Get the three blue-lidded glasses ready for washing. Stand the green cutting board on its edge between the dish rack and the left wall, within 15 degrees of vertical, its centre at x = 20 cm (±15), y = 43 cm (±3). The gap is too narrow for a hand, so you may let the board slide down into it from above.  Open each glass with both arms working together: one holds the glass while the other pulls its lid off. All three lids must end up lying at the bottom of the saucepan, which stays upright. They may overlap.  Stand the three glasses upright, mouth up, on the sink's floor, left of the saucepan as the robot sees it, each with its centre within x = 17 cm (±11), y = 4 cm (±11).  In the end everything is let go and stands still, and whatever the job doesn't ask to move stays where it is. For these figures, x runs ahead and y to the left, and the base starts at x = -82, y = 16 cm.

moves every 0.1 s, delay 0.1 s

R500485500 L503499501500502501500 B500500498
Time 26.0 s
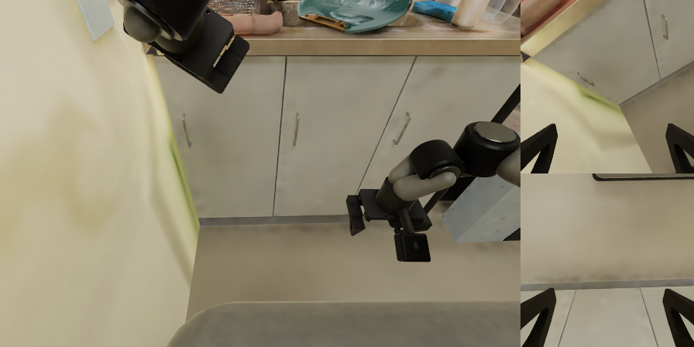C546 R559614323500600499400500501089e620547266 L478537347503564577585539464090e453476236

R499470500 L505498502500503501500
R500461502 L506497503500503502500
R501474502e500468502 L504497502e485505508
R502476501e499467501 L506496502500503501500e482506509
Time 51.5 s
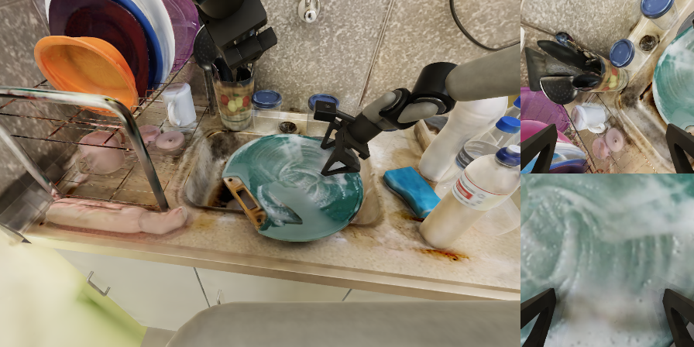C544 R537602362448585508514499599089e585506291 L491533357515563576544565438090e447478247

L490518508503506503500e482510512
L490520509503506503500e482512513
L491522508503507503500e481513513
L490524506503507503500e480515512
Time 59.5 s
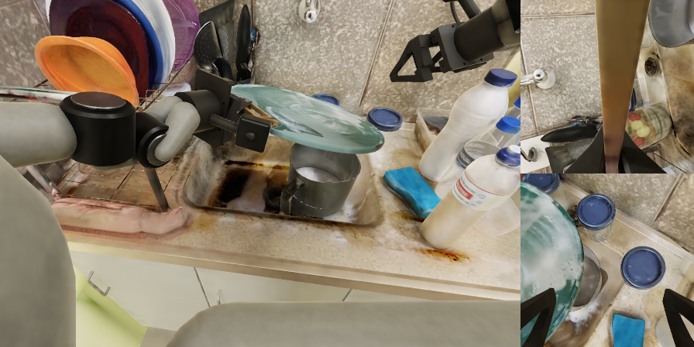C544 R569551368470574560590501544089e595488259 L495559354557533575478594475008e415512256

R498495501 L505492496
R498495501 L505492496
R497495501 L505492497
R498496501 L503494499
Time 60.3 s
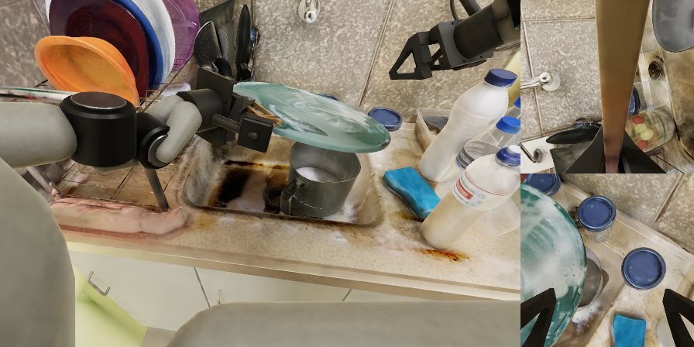C544 R568550369470574560590501544089e595488259 L496558353558531575479595477008e415512256

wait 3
L499485502501500505493
L497472503502500510493
L495458505505500513493
L494453505505500514493
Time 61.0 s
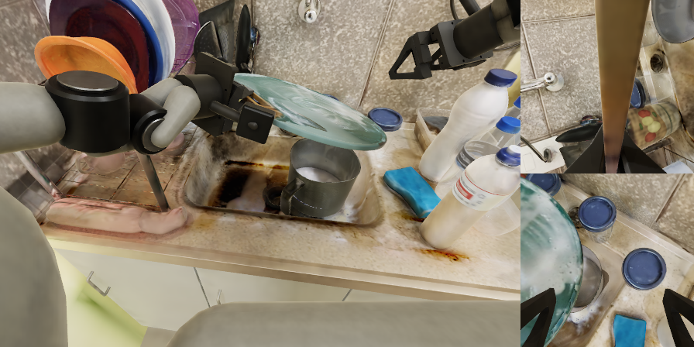C544 R568550369470574560590501544089e595488259 L495549354554535577468593480008e416507252

L494449503504501517493e510475479
L493444502505502518493e511475479
L489438503506502519493
L487438504505501519493
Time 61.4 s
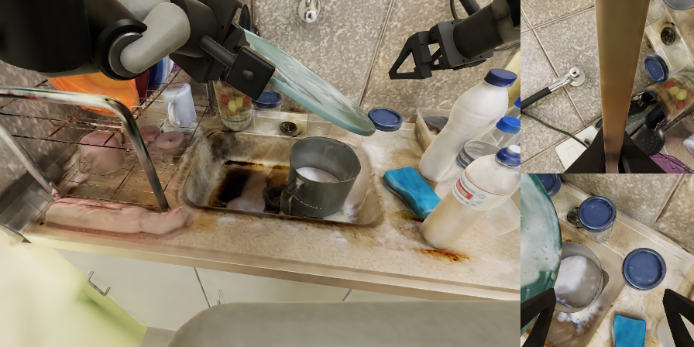C544 R568550369470574560590501544089e595488259 L493529354547544577445582486008e420499245

L486440501504502519493
L483442499504502519493
L481442496503503519493
L481443493503503518493
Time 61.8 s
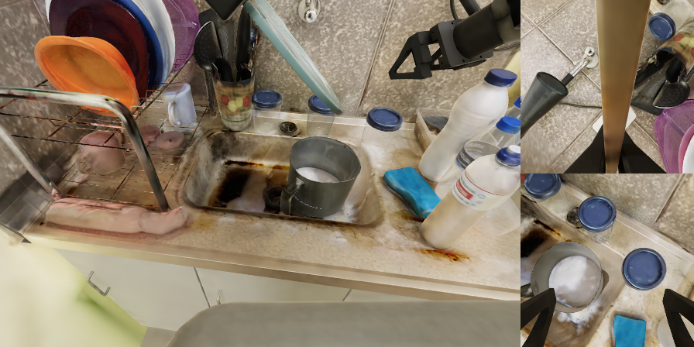C544 R568550369470574560590501544089e595488259 L488506352537553576423564493008e422494241

L478444489503503517493
L475446485503504517493
L471451479503504515493
L468456475504503513493
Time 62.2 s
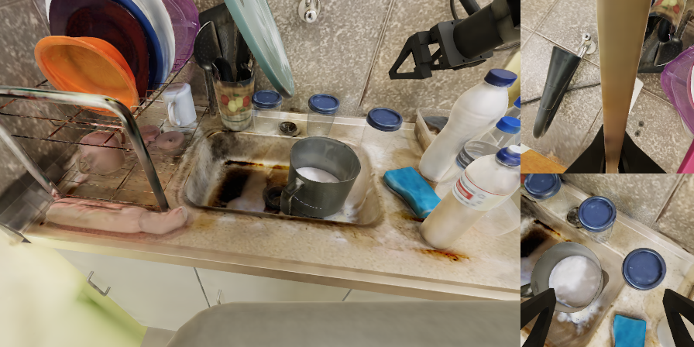C544 R568550369470574560590501544089e595488259 L479486345529558576410543502008e424491240

L469468474503501510493
L469476477503499507493
L469480478503499505493
L478485486502498503493
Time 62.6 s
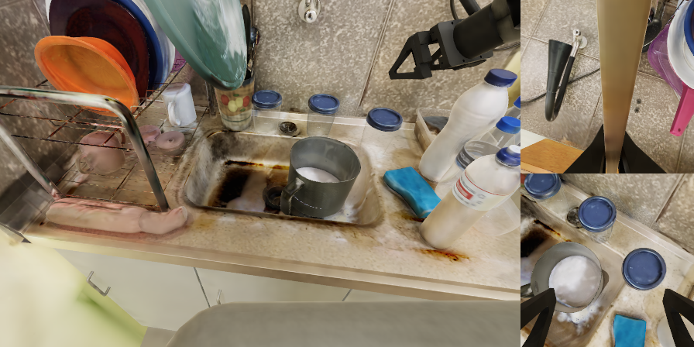C544 R568550369470574560590501544089e595488259 L470478334525559577405530508008e424490235

L476486486502496502493
L472488481502496503493
L465485477503495503493
L473486485503495501493
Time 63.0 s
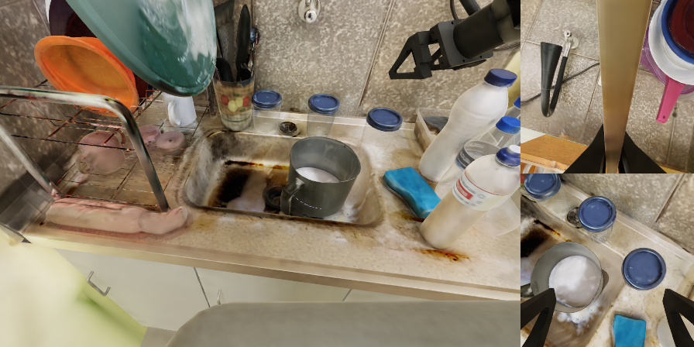C544 R568550369470574560590501544089e595488259 L461475327520559578403525506008e424491229

L474488487502493501493
L469490485502492502493
L462488481503491503493
L470489487502492502493
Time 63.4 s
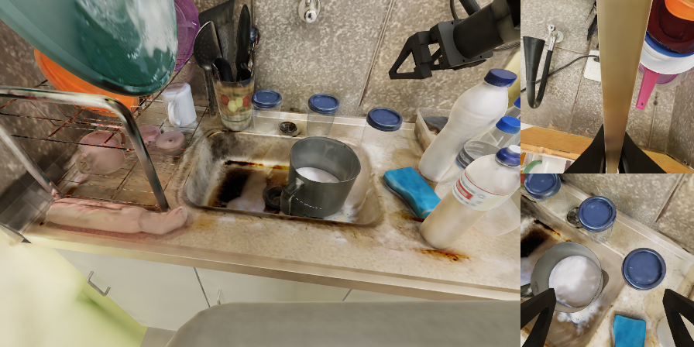C544 R568550369470574560590501544089e595488259 L452472321512558581402522499008e425492223

L470490491502491502493
L467490490502490502493
L459489488503488503493
L468489491503490502493
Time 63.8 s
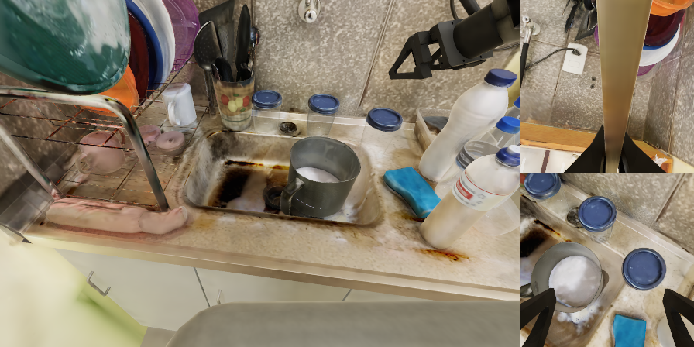C544 R568550369470574560590501544089e595488259 L439470316499556583402518487008e425493219

L470491497503490503493
L463491501503489505493
L456490502504487505493
L470493501503491502493
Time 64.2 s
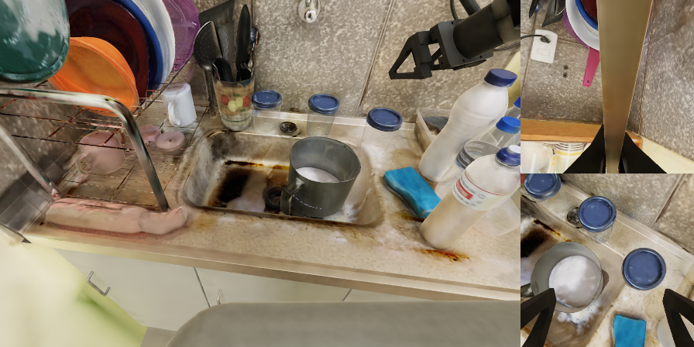C544 R568550369470574560590501544089e595488259 L427468316484552584404511475008e425494218

L475494509503495504493
L472492519505496507493
L464495524505494510493
L479497516503496505493
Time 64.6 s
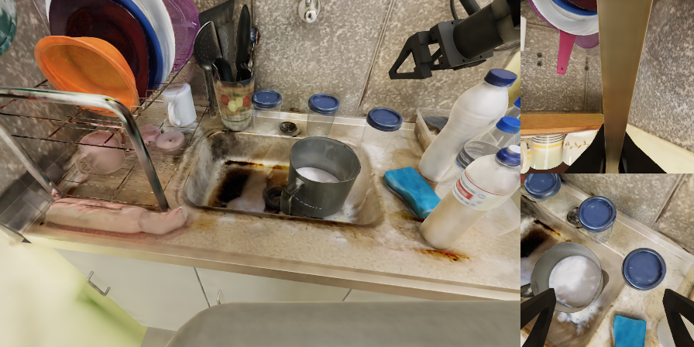C544 R568550369470574560590501544089e595488259 L417466322476546586404504471008e425493219

L487498520503500506493
L488497529504503509493
L483502536504503511493
L489504524502501506493
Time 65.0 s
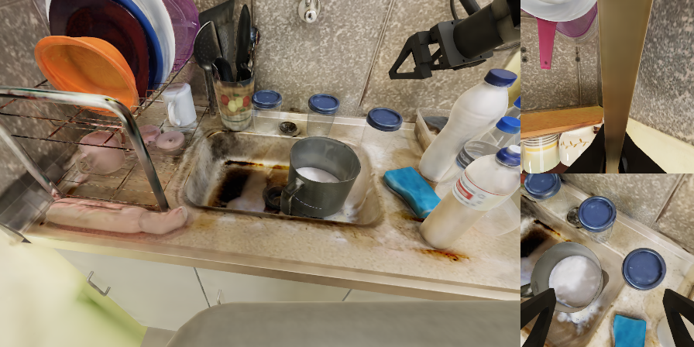C544 R568550369470574560590501544089e595488259 L412467331474539588403493475008e424493223

L493507522500502504493
L492507527501504505493
L488513534501504507493
L492510523500502504493
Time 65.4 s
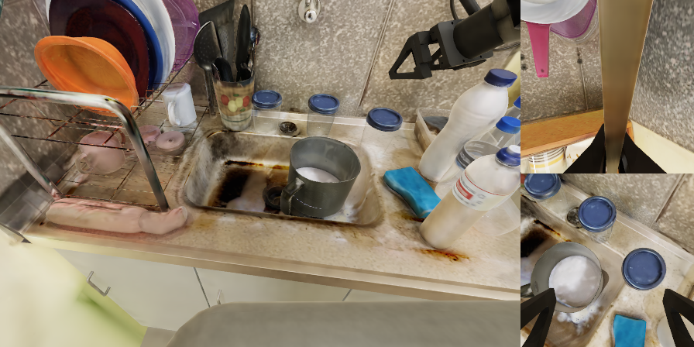C544 R568550369470574560590501544089e595488259 L409472341477538590403486481008e423493228

L494513521499502502493
L492514523500503502493
L487521528498503503493
L491516519
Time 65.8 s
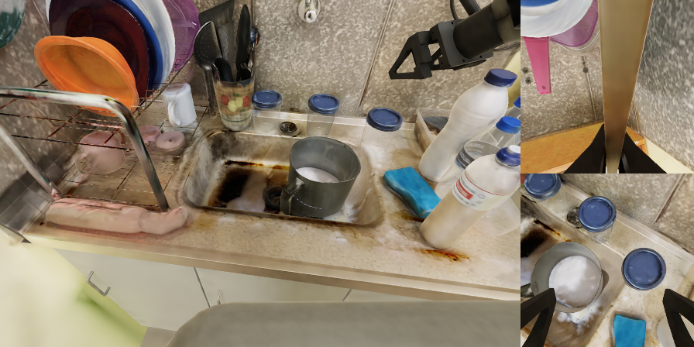C544 R568550369470574560590501544089e595488259 L409479350482540590402481489008e421494233

L492516518498501500493
L490517520498501501493
L486521521497500501493
L489526522496501499493
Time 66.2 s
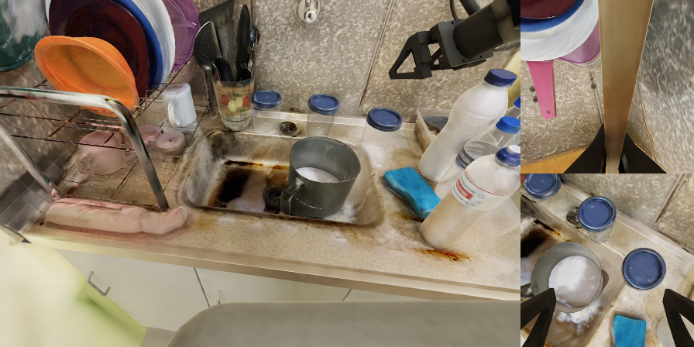C544 R568550369470574560590501544089e595488259 L407489357486546588402480494008e420495239

L490526521496501499493
L489521517496500499493
L490523516496500499493
L490527516494500498493
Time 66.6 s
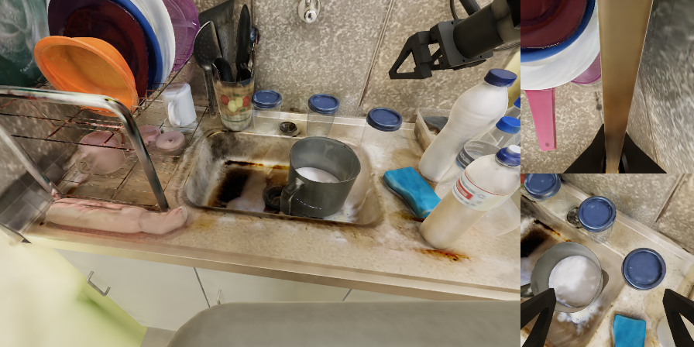C544 R568550369470574560590501544089e595488259 L406497363490550586402481499008e418497246

L492525513494500498493
L493530514493500498493
L493535513491500497493
L493531510492499497493
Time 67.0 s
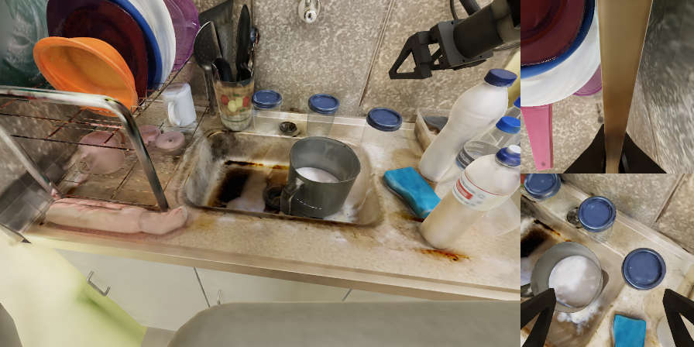C544 R568550369470574560590501544089e595488259 L403505369492555583402482502008e418499252

L494532508492499497493
L495532507491500497493
L494533506491499497493
L496527503493499497493
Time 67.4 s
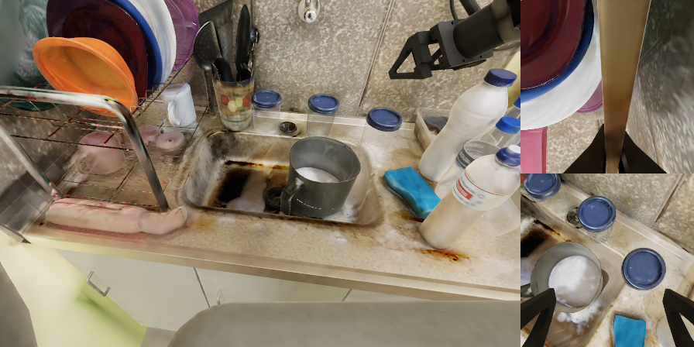C544 R568550369470574560590501544089e595488259 L402512372493560580401483503008e418502257

L497524501493499497493
L496523501493499497493
L497524501493499497493e497510511
L497522501494499497493e496510510
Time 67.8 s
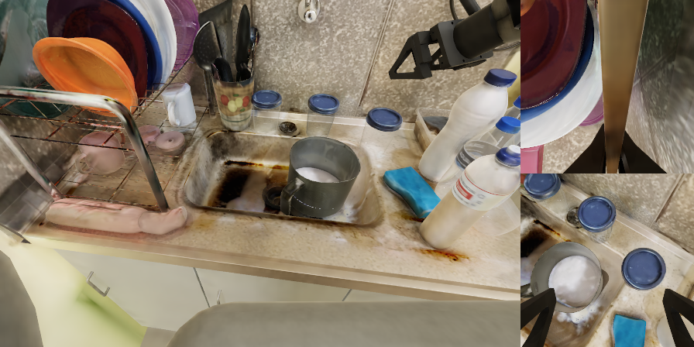C544 R568550369470574560590501544089e595488259 L401516374493563577401485504008e418503260

L497523500494499497493
L498520500494500497493
L498519500494499497493
L499520500494499497493
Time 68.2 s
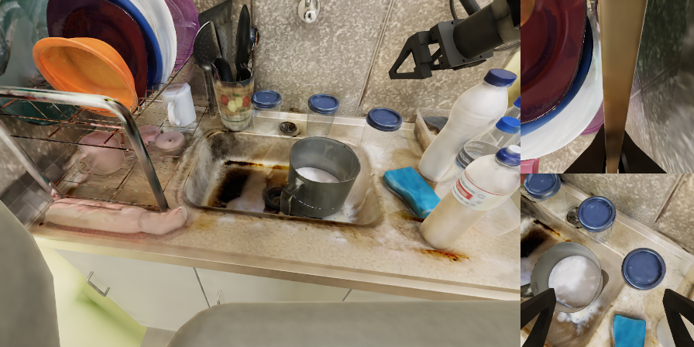C544 R568550369470574560590501544089e595488259 L400519375494565576401486505008e417506263

L499516499495499498493
L500513498496499497493
L500511497497499497493
L500510498497499497493
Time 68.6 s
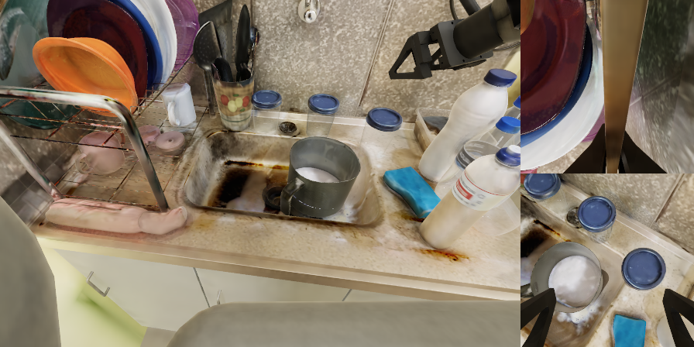C544 R568550369470574560590501544089e595488259 L400521375494566575401486504008e417506264

L500510498497499497493
L500510498497500497493
L500510498497499497493
L500510498496499497493
L500510498497499497493
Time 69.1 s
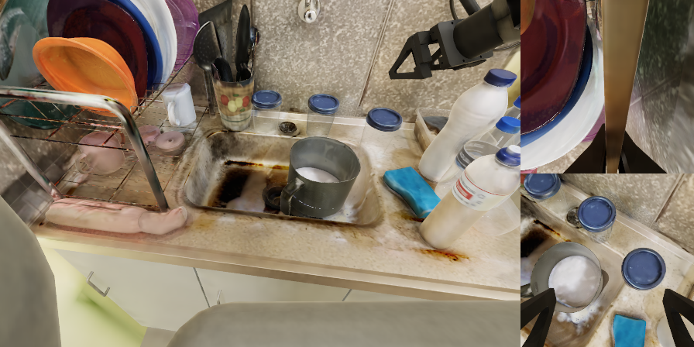C544 R568550369470574560590501544089e595488259 L400521375494567574401486504008e417506264

L500510497497500498493
L500509497497500498493
L500509498497499497493
L500509498497499497493
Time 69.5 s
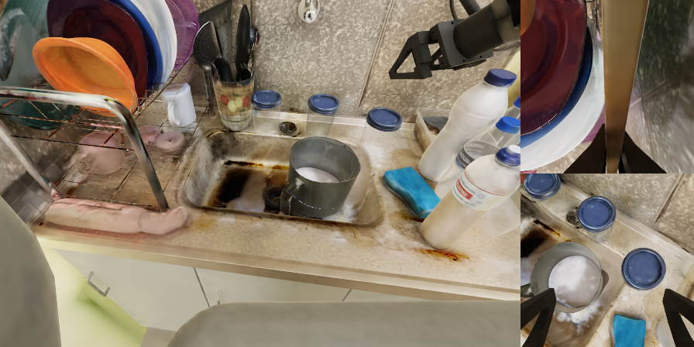C544 R568550369470574560590501544089e595488259 L400521375494567574401486505008e417506264

L500510498497499498493
L500510497497499498523
L499509498497499497523
L498507499498499498517
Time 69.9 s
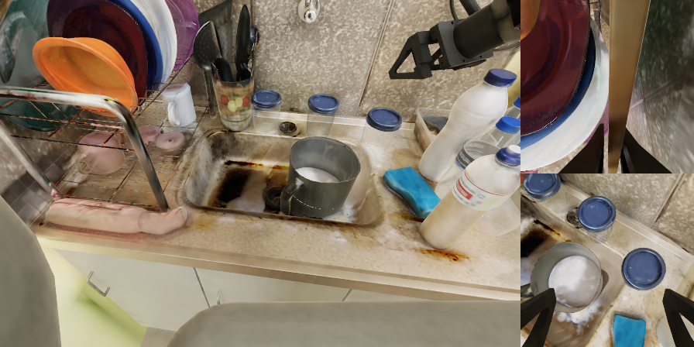C544 R568550369470574560590501544089e595488259 L401522374496568573401489505027e417506264

L496505500
L496503500
L497501500
hold
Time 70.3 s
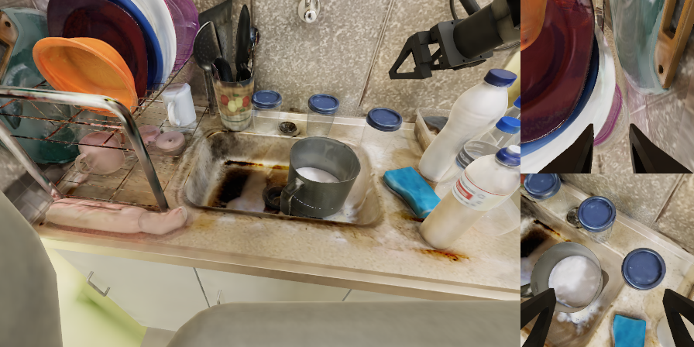C544 R568550369470574560590501544089e595488259 L401523374496569573401489505029e417507264

hold
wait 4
L511481491498494501540
L521464482497488501540
L534450477498488500540
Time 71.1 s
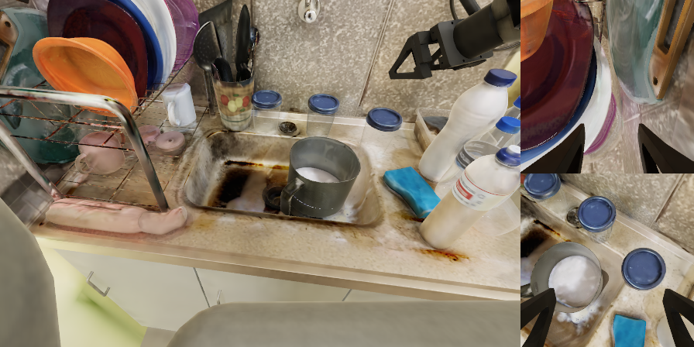C544 R568550369470574560590501544089e595488259 L402521371488572568401489494063e419503263

L542451476497490498527
L538468480495491496515
L533476483496492495505
L533479484497493494500
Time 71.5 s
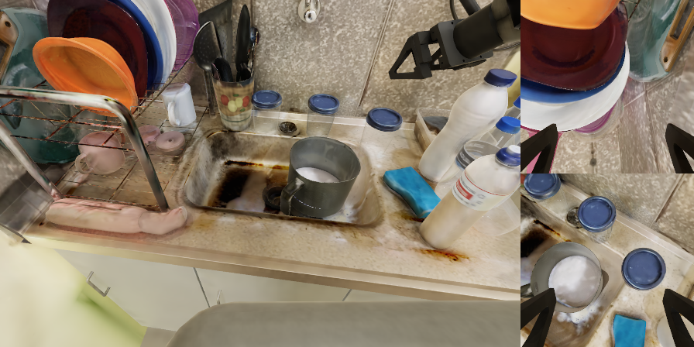C544 R568550369470574560590501544089e595488259 L417509362484578560402495480089e425493260

L521482491499496497500
L522483491499496496500
L529492487496494493500
L534493487495494493500
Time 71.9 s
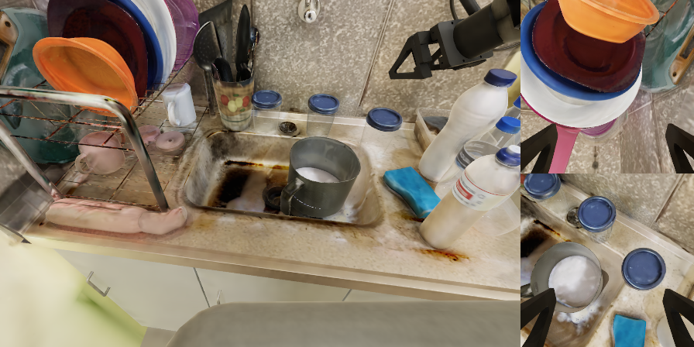C544 R568550369470574560590501544089e595488259 L427507357486583553404502472089e431487256

L537489487497495492500
L536495487495494492500
L532500487494494493500
L536503488493495494500
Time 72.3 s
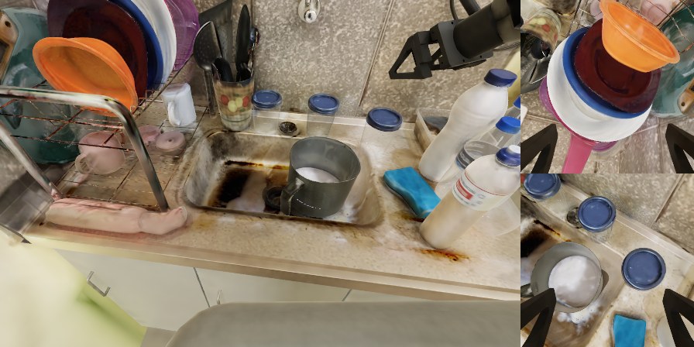C544 R568550369470574560590501544089e595488259 L440506352492588546408512462089e435484253

L537505487493495493500
L534507488493495494500
L521504492496497497500
L517504494497498498500
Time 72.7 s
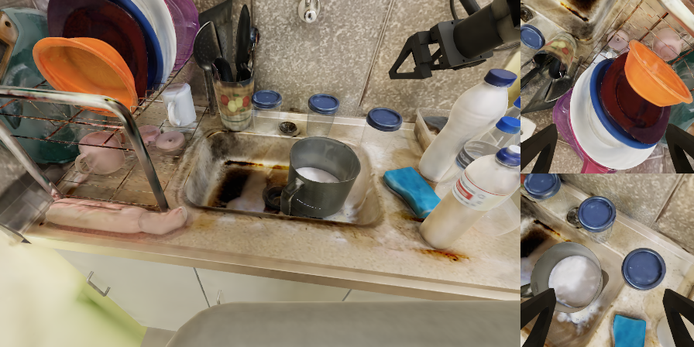C544 R568550369470574560590501544089e595488259 L452509348497593538412516455089e437483251

L517506494496497498500e508494497
L517506494495498498500e509494498
L516501496497499499500
L512499497499499499500
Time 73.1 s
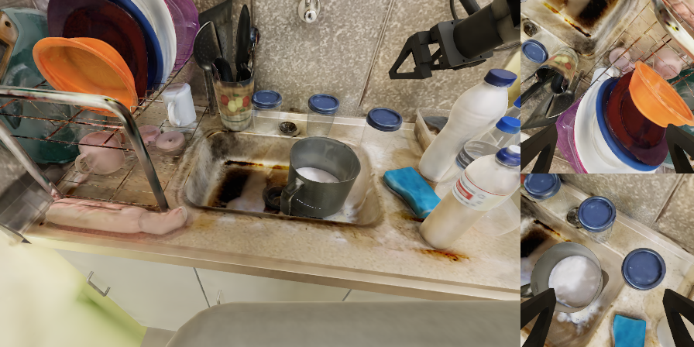C544 R568550369470574560590501544089e595488259 L458511347500595532414516451089e439482250

L509501496499498499500
L509504496498499499500
L508503496498499500500
L508502497498499500500
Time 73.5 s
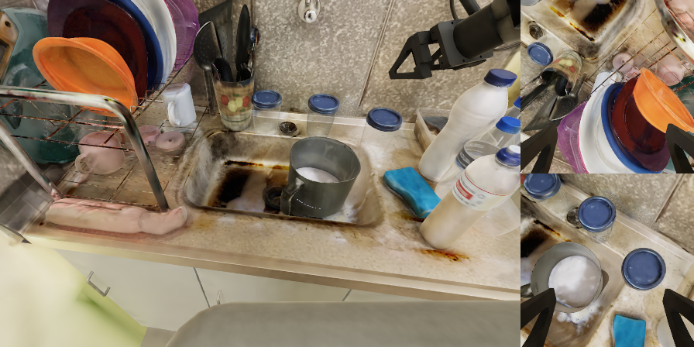C544 R568550369470574560590501544089e595488259 L460512346501595530416517448089e440481250

L510503497498500500500
L507502498e508495499
L504501498e507495498
L503496500
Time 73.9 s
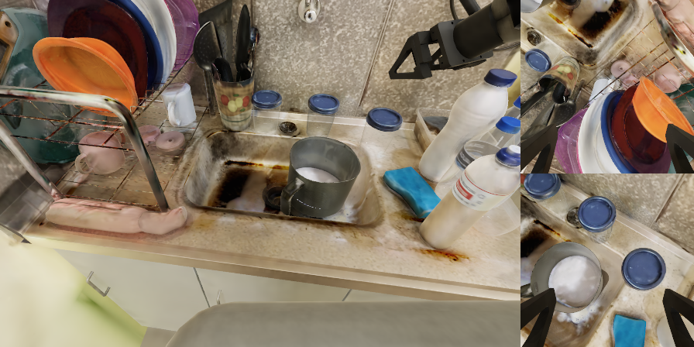C544 R568550369470574560590501544089e595488259 L462515345500596527417515447089e441481250

L503494500
L503496500
L503496500
L502497500
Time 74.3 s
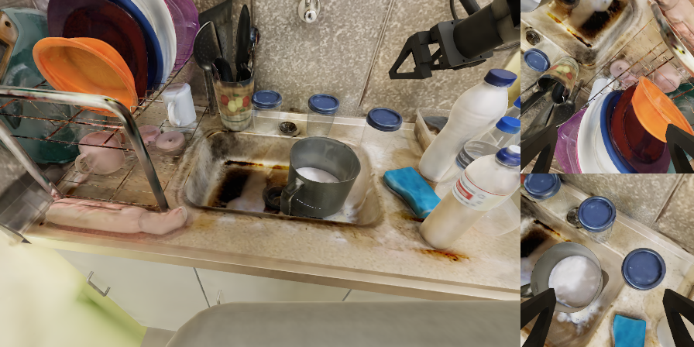C544 R568550369470574560590501544089e595488259 L462514345500596528417515447089e442480249

L502498500
L501498500
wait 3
R500504502500501500500e500500502
R500518506501504501500e499503509
R502538511501509502500e499507519
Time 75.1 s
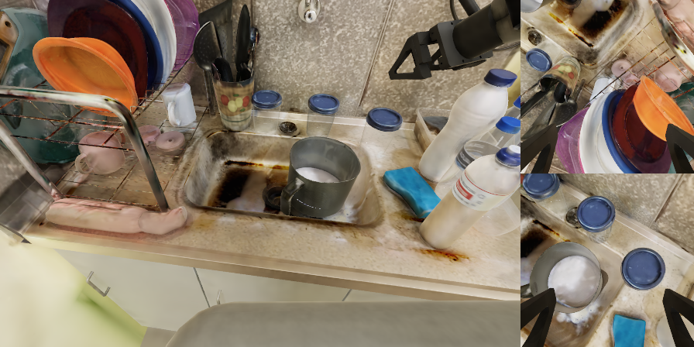C544 R568551370471572563591501542089e595489262 L463514345500596528416516448089e442480249

R507558510499514502500e498512527
R511567506498518502500e498515530
R514567501498520501500e497517530
R516562495497519500500e497517527
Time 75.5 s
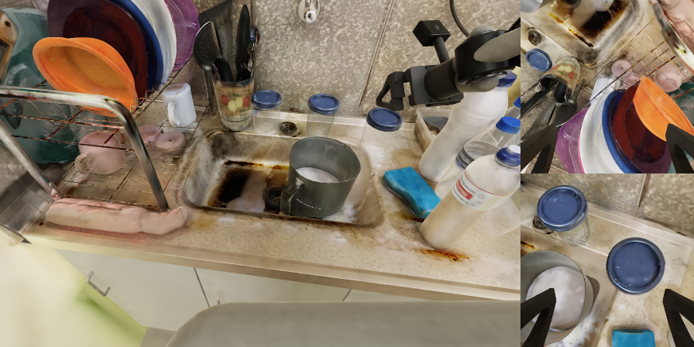C544 R574575375486571569598503517089e594494271 L463514345500596528416516448089e442480249

R515551491496516499500e497514521
R510532492497511499500e498509513
R503513495499504499500e499503505
R500502499
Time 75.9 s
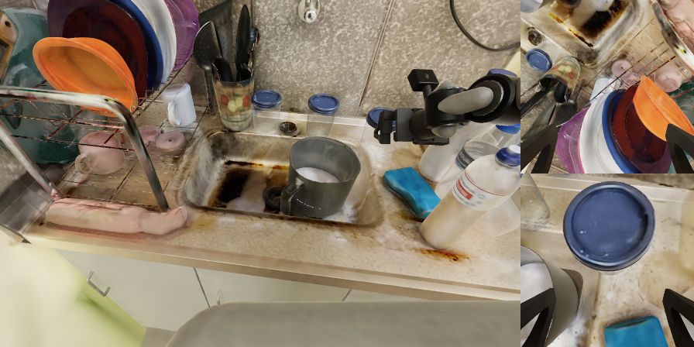C544 R578589372497574567600503501089e593498277 L463514345500596528416516448089e442480249

hold
hold
hold
hold
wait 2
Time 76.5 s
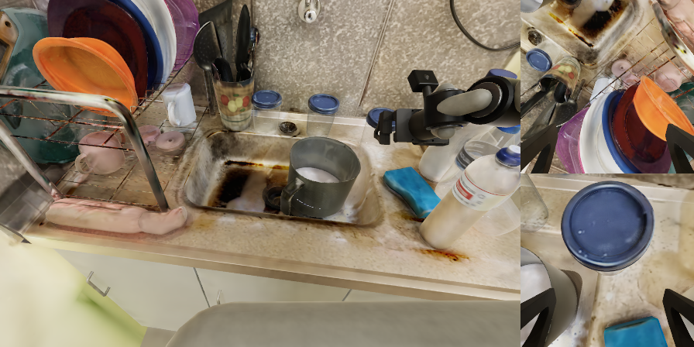C544 R578590372498574567600502501089e592499279 L463514345500596528416516448089e442480249

hold
R501499506e498501504
R502499522500500499500e493505514
R501498540500499498500e487512526
R494500547e484516531
R490503541e483517529
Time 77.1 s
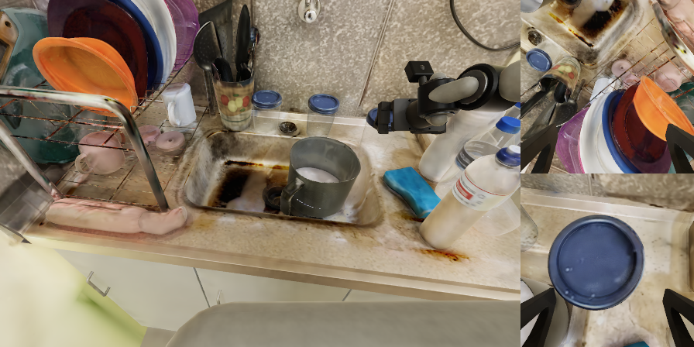C544 R579588386500573568600499501089e589502284 L463514345500596528416516448089e442480249

R493505526e488513519
R495505510e495506508
R496501502
hold
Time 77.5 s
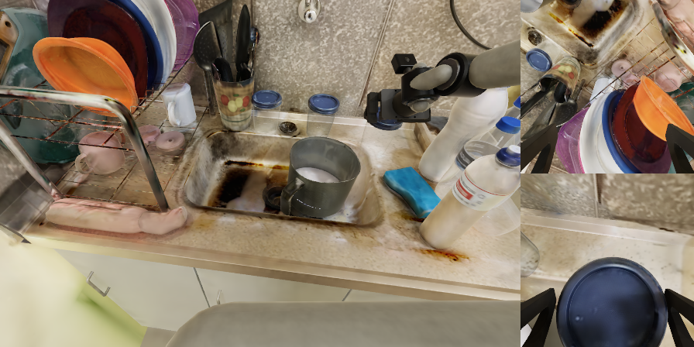C544 R578589392500574568600499501089e585505290 L463514345500596528416516448089e442480249

hold
hold
hold
hold
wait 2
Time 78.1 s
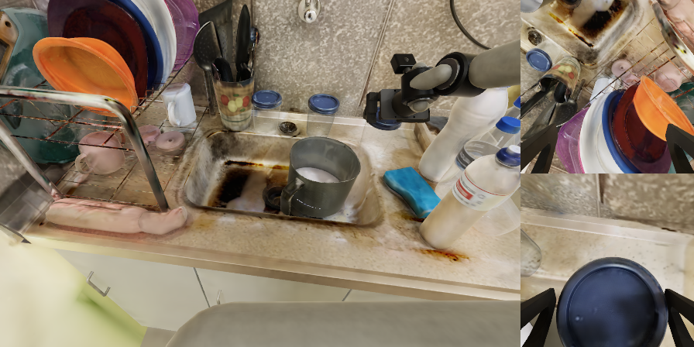C544 R577589392499574568600499502089e585505291 L463514345500596528416516448089e442480249

hold
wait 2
R501500500500501501479
R501500500500501501479
R500500500500500500485
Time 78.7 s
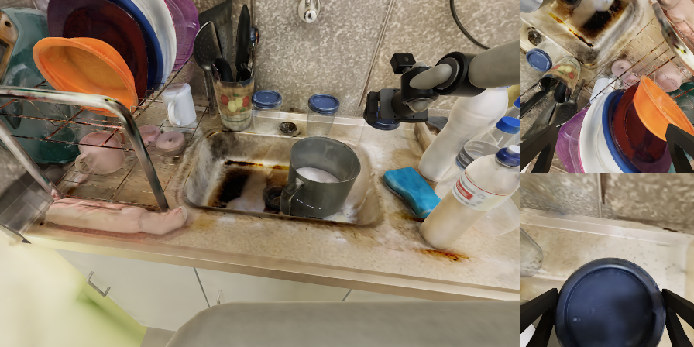C544 R577589392499574568600500502084e585505290 L463514345500596528416516448089e442480249

R500500500500500500485
R501500500500500500485
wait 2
R499490499501492500490
R496481498501484501490
R496475497502482500490
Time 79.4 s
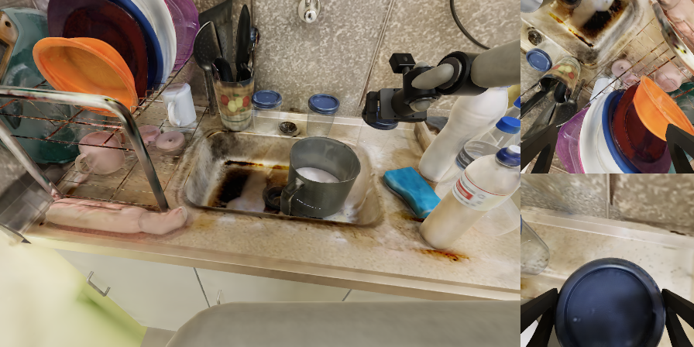C544 R575588391489574566599502513084e586504289 L463514345500596528416516448089e442480249

R494470499503482500490
R488473497503481500490e507489487
R486475496503481500490e507491488
R484479494502482501490
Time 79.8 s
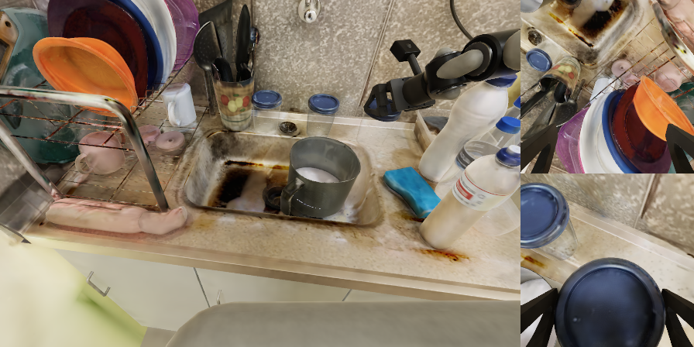C544 R571580390471572563592502539084e588500285 L463514345500596528416516448089e442480249

R481479494502482500490
R477480493503481500490
R476481493503480501490
R476483492503481501490
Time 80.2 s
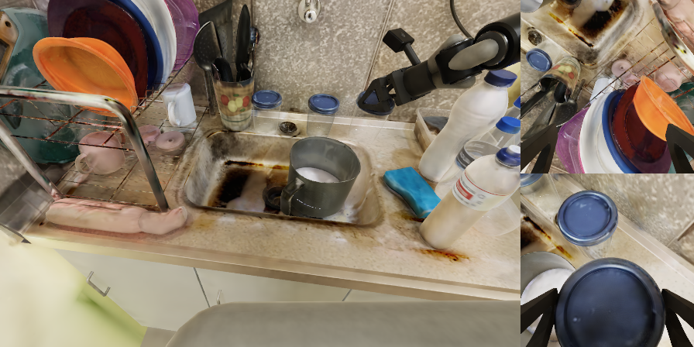C544 R562575386454571553578504563084e588498282 L463514345500596528416516448089e442480249

R476485491503482500490
R474486491503481500490
R472487491503480500490
R472488491503481500490
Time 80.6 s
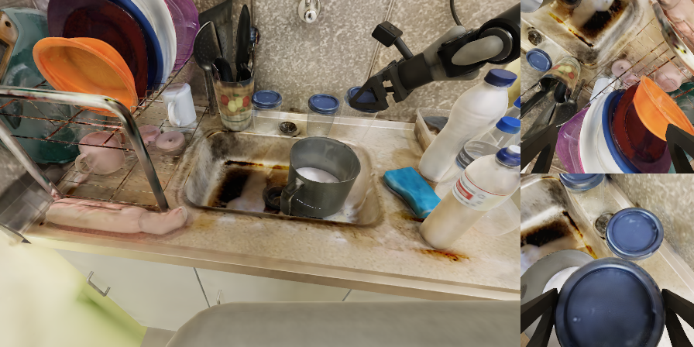C544 R553571382440569541559503581084e587497282 L463514345500596528416516448089e442480249

R471488492503481500490
R471487494503480501490
R470487495503480501490
R470490495503481501490
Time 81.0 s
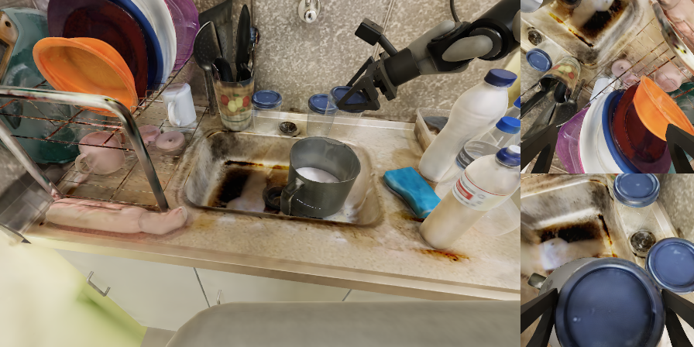C544 R542569378430567524535502594084e585498284 L463514345500596528416516448089e442480249

R472493494502482501490
R482494497502489501490
R486494499502490500490
R486493499502488500490
